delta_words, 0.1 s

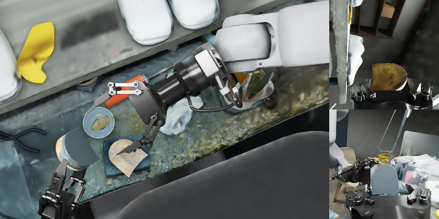R -114 716 98, -84 19 -51, -53 -17 83, 87. L -158 727 60, 31 -33 89, -20 -94 -27, 82. Camera 1024, 0 98 20, 100 0 0

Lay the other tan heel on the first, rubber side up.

R left 8 down 2 near 7 tipaway 0 open 1 L right 0 tipaway 0 close 17
